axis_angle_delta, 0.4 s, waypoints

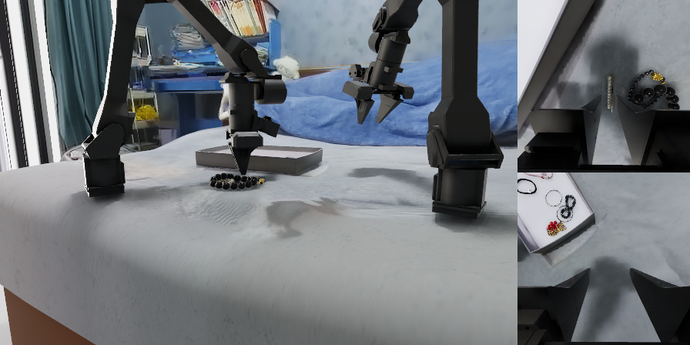R 362 -199 127, 25 23 -94, 67 -74 0, 59. L 199 91 22, 0 1 -100, -92 -39 -1, 21. Camera -605 -127 172, 96 21 -19, 22 -98 -1

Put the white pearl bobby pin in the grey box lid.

right gripper: 5.9
left position: 0.0 0.0 -0.9; rotation: -0.03 0.99 0.17 0.1; gripper: 2.2
